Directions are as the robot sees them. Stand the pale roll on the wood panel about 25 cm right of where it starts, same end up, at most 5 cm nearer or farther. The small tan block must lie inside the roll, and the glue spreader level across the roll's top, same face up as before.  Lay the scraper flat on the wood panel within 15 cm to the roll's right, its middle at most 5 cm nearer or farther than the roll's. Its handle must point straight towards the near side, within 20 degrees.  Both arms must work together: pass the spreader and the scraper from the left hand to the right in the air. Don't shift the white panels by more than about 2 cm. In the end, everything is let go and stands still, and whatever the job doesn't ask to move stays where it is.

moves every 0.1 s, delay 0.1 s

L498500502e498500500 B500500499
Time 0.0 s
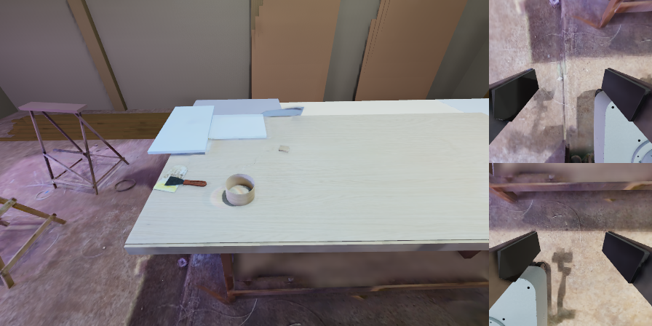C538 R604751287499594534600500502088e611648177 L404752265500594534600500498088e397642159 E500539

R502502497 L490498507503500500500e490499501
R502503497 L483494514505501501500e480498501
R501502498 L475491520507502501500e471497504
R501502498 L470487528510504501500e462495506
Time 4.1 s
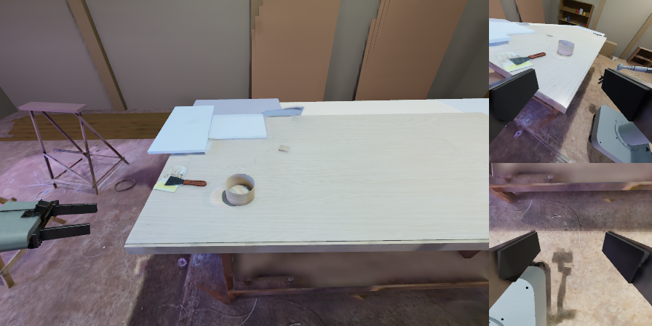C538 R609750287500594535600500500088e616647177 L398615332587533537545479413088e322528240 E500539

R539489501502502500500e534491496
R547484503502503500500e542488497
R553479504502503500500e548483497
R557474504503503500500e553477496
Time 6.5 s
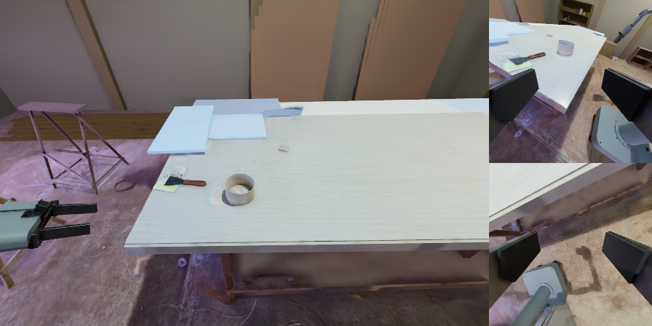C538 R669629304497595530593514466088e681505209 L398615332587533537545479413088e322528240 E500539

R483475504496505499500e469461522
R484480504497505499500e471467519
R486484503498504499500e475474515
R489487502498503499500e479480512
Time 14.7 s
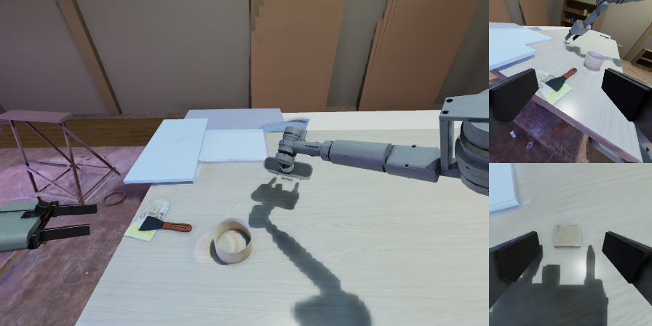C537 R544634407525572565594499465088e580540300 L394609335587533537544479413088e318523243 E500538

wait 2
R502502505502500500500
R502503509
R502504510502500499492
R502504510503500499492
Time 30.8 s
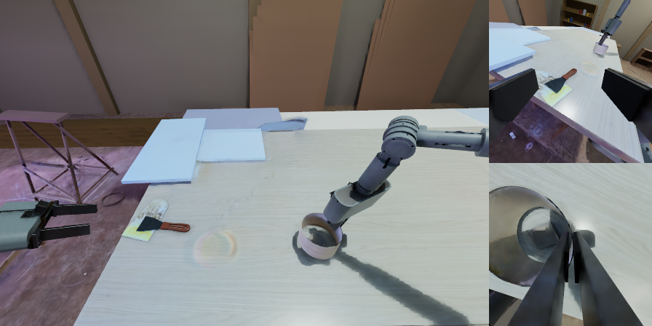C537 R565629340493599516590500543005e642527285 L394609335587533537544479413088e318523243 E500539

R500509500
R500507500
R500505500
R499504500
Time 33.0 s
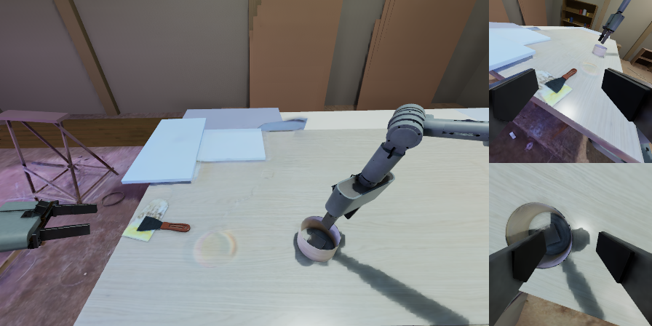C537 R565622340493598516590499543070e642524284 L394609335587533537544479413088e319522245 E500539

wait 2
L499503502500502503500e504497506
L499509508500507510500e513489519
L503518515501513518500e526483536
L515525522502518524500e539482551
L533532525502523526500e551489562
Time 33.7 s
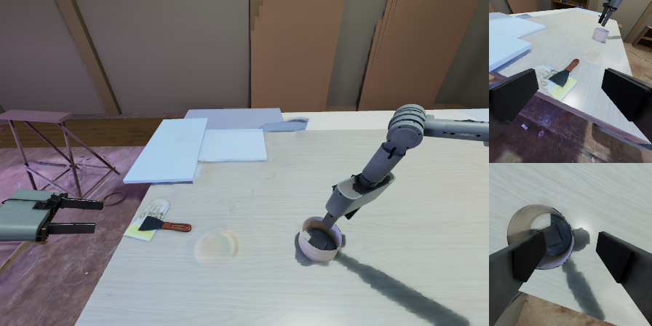C537 R564622341493598516590499544070e642524284 L396615341582553523532491406088e329518257 E500538

L554534525503527523500e560501567
L571537520503526518500e563514564
L578536512502523513500e559523554
L571530503501519508500e548525540
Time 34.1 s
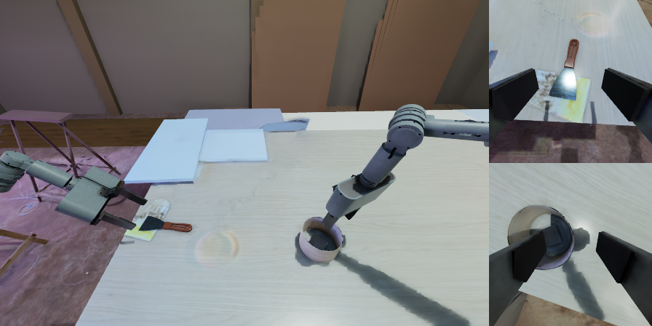C537 R565622340493598516590499543070e643524284 L423629351567574497496500400088e351519281 E500538

L546519499500512503500e530518523
L518508498500504501500e512508509
L503503499
hold
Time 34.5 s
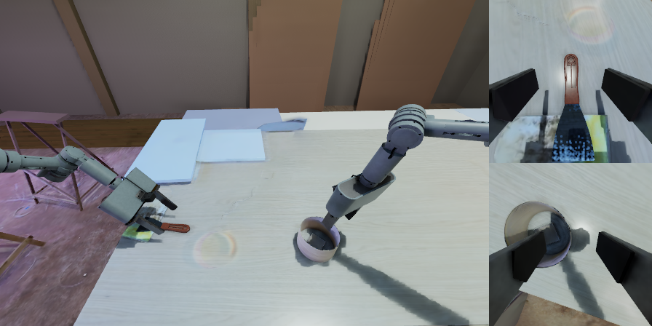C537 R565622341493598516590499543070e643524284 L435634350564576491486500401088e361525289 E500538

hold
hold
hold
L498504500500500500489
L496509499500500500489
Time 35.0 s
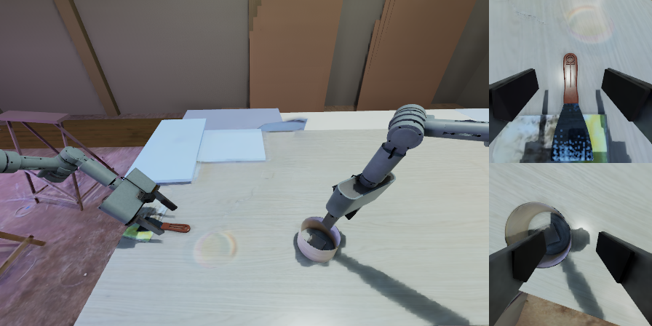C537 R565622341493598516590499543070e643524284 L435634350564576491486500401080e361525289 E500538

L496511499499500500485
L497511500499499500487
L499506500500500500495
L499506499500500499487
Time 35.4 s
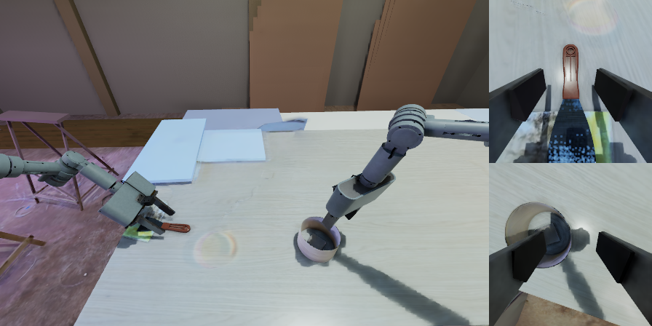C537 R565622341493598516590499543070e643524284 L433638351564577491486500401066e361528289 E500538

L499509500500499499488
L499507499
L500504499500500500487
L500504500500500500488
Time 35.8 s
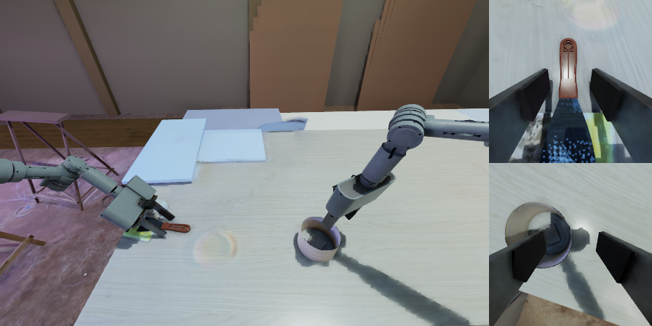C537 R565622341493598516590499543070e643524284 L433641350564576491486499401046e360529290 E500538

L500502500500500500460
L500500500500500500460
L500500500500500500473
L500501500500500500475
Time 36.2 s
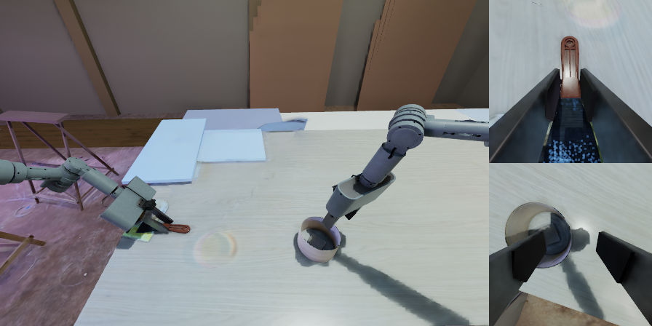C537 R565622341493598516590499543070e643524284 L433641350564576491487499401025e360530290 E500538

L499500500500500500475
L499500500500500500475
L500497500
L500494500
L500493499
L499491500
L499491500
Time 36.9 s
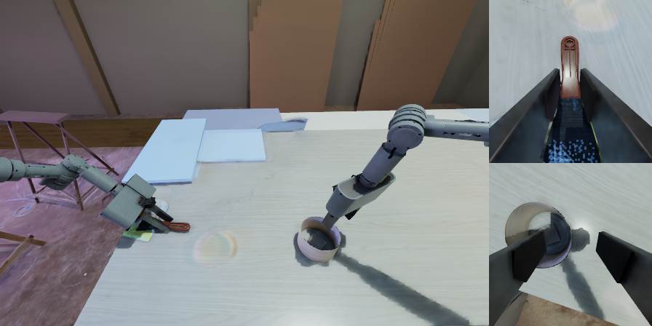C537 R565622341493598516590499543070e643524284 L434638351564576491487500401025e360528289 E500538

L499491500
L500491500
L500491500
L499495500
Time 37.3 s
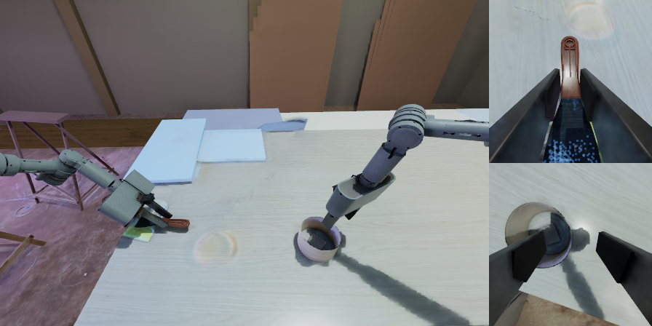C537 R565622341493598516590499543070e643524284 L434634351564576491487500401025e360526288 E500538

L499498501
hold
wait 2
R482495496500496500500e489497505
R441482485500483500500e466489515
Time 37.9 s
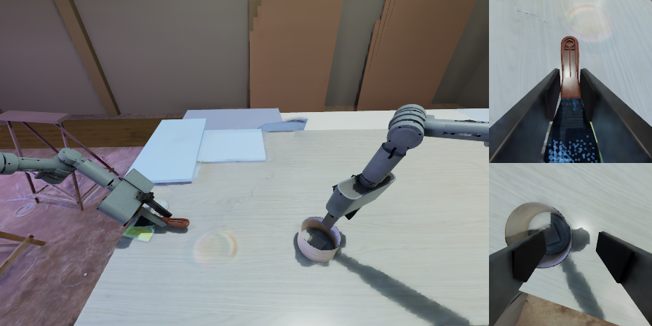C537 R563622340493598516589499545070e637522286 L434634351565576491487500401025e360525288 E500538

R401471467500470501500e440480521
R387470450500465501500e427477520
R402476443500468499500e430480513
R438486457500479499500e452487506
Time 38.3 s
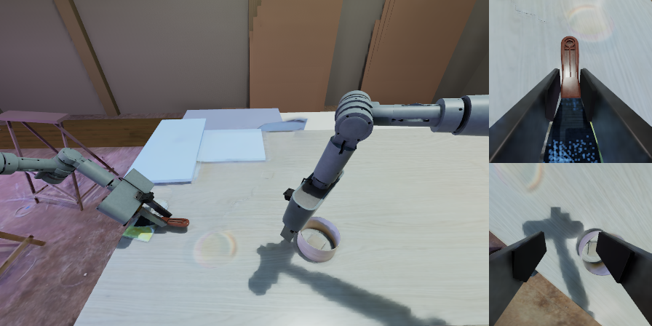C537 R520610321486598511559500581070e618516292 L434634350565576491487500401025e360525288 E500538

R475496482500491500500e480495502
R496500498
hold
hold
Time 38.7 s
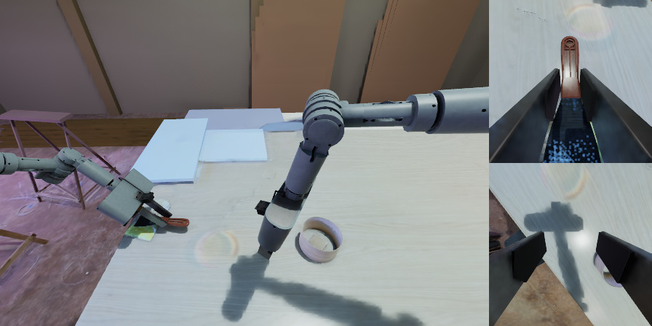C537 R514609316485599509552500585070e609513293 L434634350565576491487500401025e363524289 E500538

hold
L516493499500503500490e509497504
L558474494501510500490e530489511
L604455482502517499490e554482516
L630447462501521499490e571479516
L629451443500523500490e575481512
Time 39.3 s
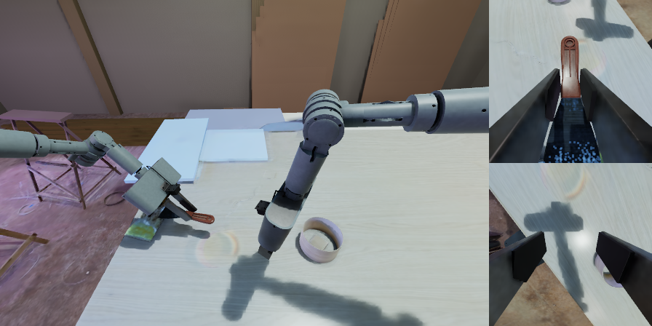C537 R514609316485599509552500585070e609513292 L472617343562576479467501406025e379519293 E500538

L606462438500520501490e566486506
L565478456499513501490e543493502
L526492481500506500490e518498501
L505500497
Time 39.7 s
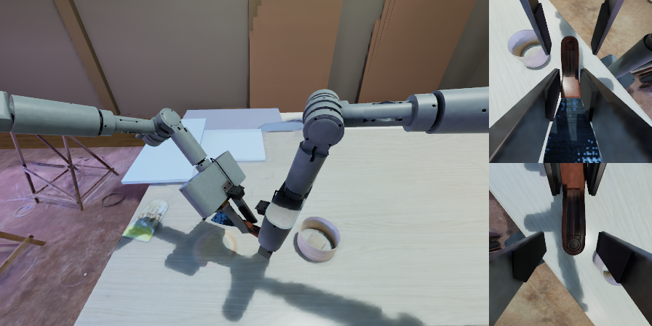C537 R514609316485599509552500585070e609513293 L503606323555576465447500415025e399515295 E500538

hold
hold
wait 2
R499500500500500500460
R498500500500500500460
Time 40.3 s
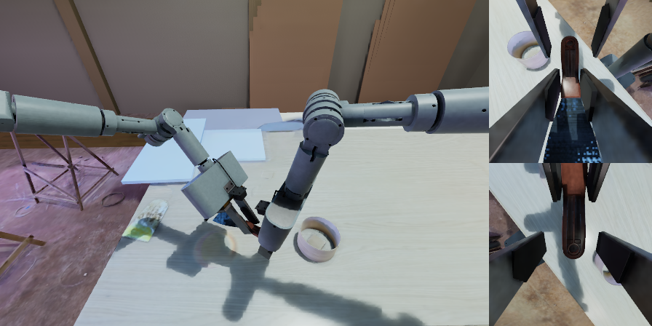C537 R514609316485599509552500585053e609513293 L502606324555576466447500415025e399515295 E500538

R498500500500500500460
R499500500500500500465
R500500500500500500473
R500500500500500500473
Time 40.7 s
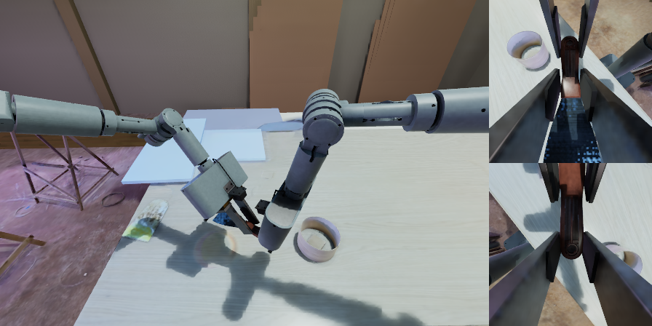C537 R514609317486599509552500585028e609513293 L502606323555576465447500415025e399515295 E500538

R499500500500500500473 L499500500500499500519
L500500500500499500519
L500500500500500500512
hold
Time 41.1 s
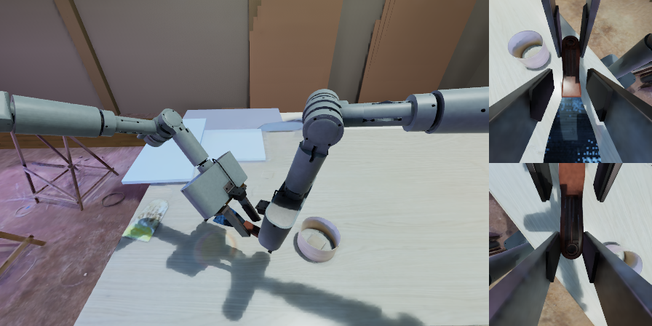C537 R514609317486599509552500585028e609513293 L502606324556576466448500415044e399514295 E500538

hold
hold
L499496500500500500511
L497492501500500500511
L497490502500500500513
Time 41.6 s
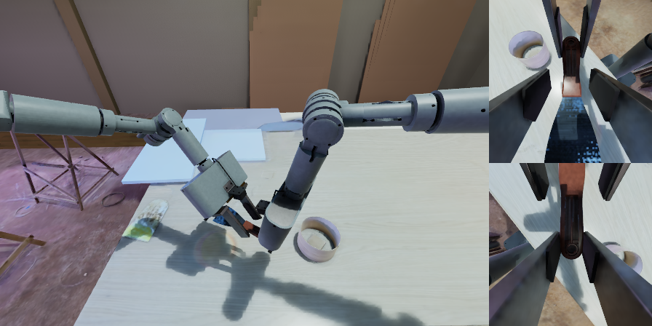C537 R514609317486599509552500585028e609513293 L502605324555576466448500415054e399514295 E500538

L497490502500500500511
L498490502500500500514
L498491502500500500511
L497491502500500500514
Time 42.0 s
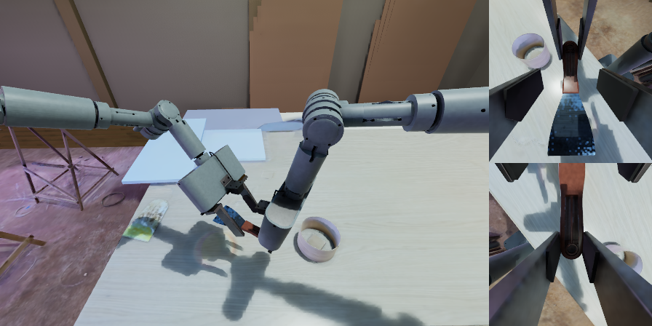C537 R514609317486599509552500585028e609513293 L500601325555576466447500415076e398512294 E500538

L497490502500500500511
L499494501
hold
hold
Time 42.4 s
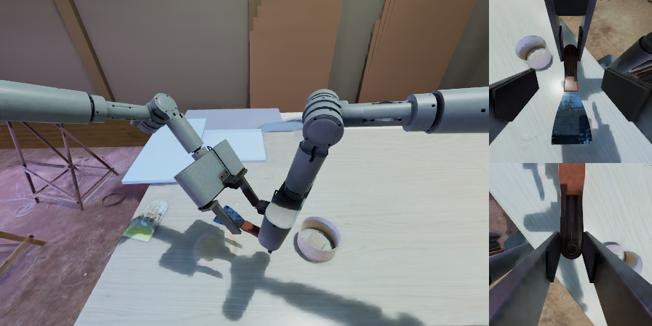C537 R514609317486599509552500585028e609513293 L500599325555576466447500415087e398511293 E500538

hold
R506501502500503500490e503500500
R521504508500509499490e515500498
R541508514501516499490e529502495
R559512516501523499490e544503490
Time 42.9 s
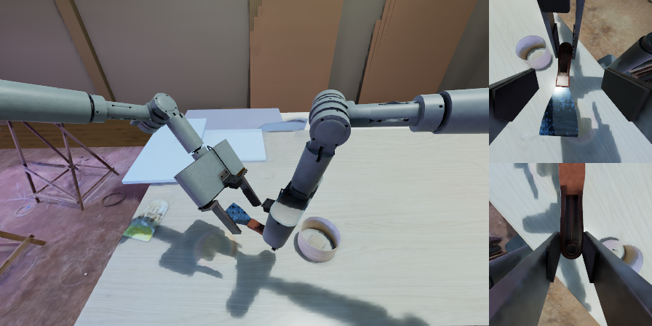C537 R522610319488599512564499577028e616514291 L500599325555576466448500415087e398511293 E500538

R571515514500528499490e552505486
R578517510500530500490e556507481
R580518504500531500490e558508476
R576519497500531500490e554510473
